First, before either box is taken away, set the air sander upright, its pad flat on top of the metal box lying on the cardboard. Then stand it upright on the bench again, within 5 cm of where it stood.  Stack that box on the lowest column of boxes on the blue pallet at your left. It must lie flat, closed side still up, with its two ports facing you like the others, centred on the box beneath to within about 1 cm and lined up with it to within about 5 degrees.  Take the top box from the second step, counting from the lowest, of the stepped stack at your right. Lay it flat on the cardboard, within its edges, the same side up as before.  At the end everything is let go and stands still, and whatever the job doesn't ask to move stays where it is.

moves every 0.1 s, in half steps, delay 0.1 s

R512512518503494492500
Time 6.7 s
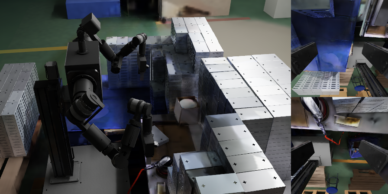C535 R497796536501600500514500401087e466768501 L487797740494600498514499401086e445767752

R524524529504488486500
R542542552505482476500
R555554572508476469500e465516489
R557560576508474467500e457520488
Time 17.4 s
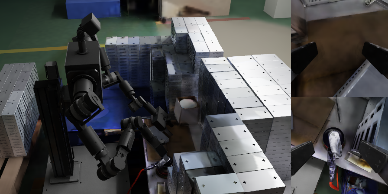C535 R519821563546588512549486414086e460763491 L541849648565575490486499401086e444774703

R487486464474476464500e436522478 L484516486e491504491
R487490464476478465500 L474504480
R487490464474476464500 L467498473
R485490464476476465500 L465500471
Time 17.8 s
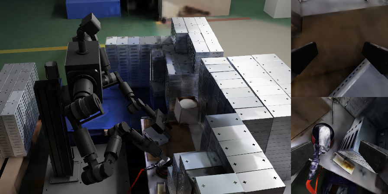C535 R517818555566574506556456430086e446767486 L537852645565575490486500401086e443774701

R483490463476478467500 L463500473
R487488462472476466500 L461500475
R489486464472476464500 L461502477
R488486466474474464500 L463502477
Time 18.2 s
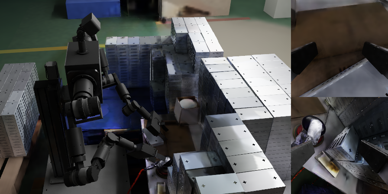C535 R515814548583555507551430449086e433763478 L530851639566575490486499401086e440776700

R490484466474474464500 L479500487
R490484466472476464500e471462472 L494500497
R492482469472476464500e477466477
R494480469474474464500
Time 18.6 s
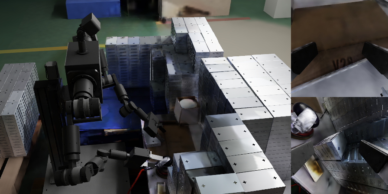C535 R512811541593534515537411473086e428754471 L526851637565575490486499401086e439777699

R497474459475476473500
R498468453476480481500
R507446434479488503500
R515430417481494522500
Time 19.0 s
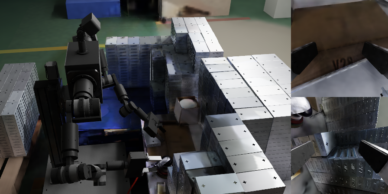C535 R512805532594522525525403493086e427741465 L526851637565575490486499401086e439777699

R526418413483496524500
R529418417483494524500
R530420423483494524500
R530422427483496522500
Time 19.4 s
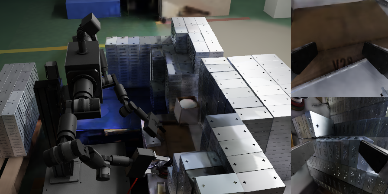C535 R517789514587542525542410505086e428704460 L526851637565575490486499401086e439777699

R521442446486496514500
R515462466491496509500e502426533
R506484485495498505500e510462519
R501496496
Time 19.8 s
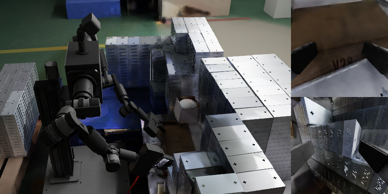C535 R521778505582552523551415512086e426681467 L526851637565575490486499401086e439777699

hold
hold
hold
L484500496
L471500490
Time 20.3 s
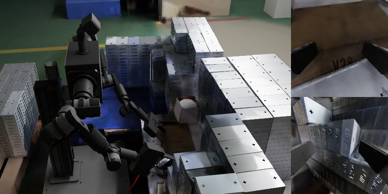C535 R521778505582553523551415513086e426680468 L525851636565575490486499401086e437778699

L463502487
L461502487e461520493
L465500489e459518491
L465502489
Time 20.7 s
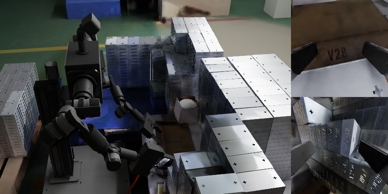C535 R521778505582553523551415513086e426680468 L519850634566575490486499401086e433780698

L483472494
L500444498
L471438506517516496500e465516503
L434444511535534495500e426528498
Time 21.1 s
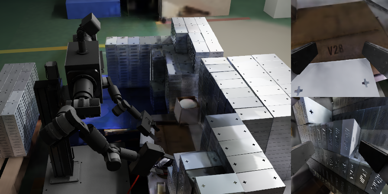C535 R521778505582553523551415513086e426680468 L514843633566575490482502402086e427782698

L407460516543540498500
L399462517545542496500
L401484515547544494500e374512477
L411502515547544496500
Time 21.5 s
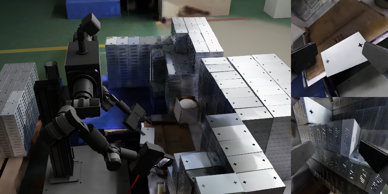C535 R521778505582553523551415513086e426680468 L496834636566575494454535419086e408787697

L438518510546540486500
L461526505546538474500
L469544504548538470500
L479550503548538470500e488508527
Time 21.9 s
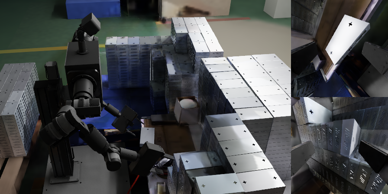C535 R521778505582553523551415513086e426680468 L484838638575566499441566453086e393788697

L484554502546538472500e503506523
L486552498544536473500
L492538501533526480500
L496522499520516486500
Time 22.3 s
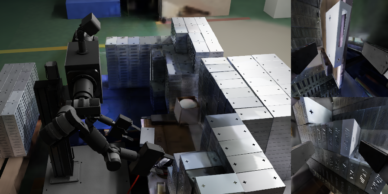C535 R521778505582553523551415513086e426680468 L480850638586551497449586494086e393789702

L500510500509508493500e493498495
Le484498496
hold
hold
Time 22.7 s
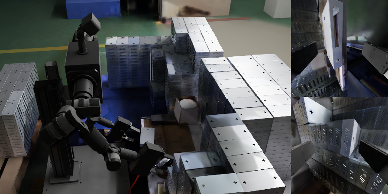C535 R521778505582553523551415513086e426680468 L480852639588547496453588503086e394789702

hold
hold
L517506496500500500484
L535512495500500502484
L545510496500500502479
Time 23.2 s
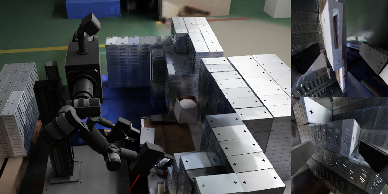C535 R521778505582553523551415513086e426680468 L482853638588548495452588503074e395789701

L545510494500498502483e518492474
L537506495500498502488e509490475
L529500496500500500492
L518486498500500500491
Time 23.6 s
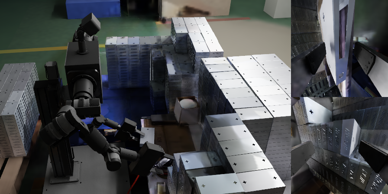C535 R521778505582553523551415513086e426680468 L491854637587549496451587502052e399788697

L508474499500500500493
L504470499498500500492
L506470501500500500493
L506472501500500500491
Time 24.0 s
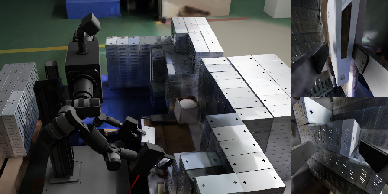C535 R521778505582553523551415513086e426680468 L493849637587549496451587502040e398788697

L506472499500500500493e479498493
L504484499500500500464e485496494
L500496500498500500466
L500500500500500500472
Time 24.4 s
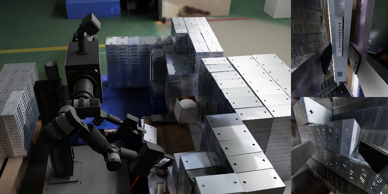C535 R521778505582553523551415513086e426680468 L494845637587549496451587503028e395788697

L500500500500500500472
L500500500500500500472
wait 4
L495476509500498498490
L490452517501498496490
L479430538499496492490
